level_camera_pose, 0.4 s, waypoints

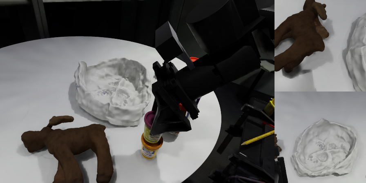R 71 234 233, -69 72 7, 10 0 100, 47. Camera 348, 7 57 82, 99 -13 0
R518558308431572507510500600047

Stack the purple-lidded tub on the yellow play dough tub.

R518561309432573506509500600031
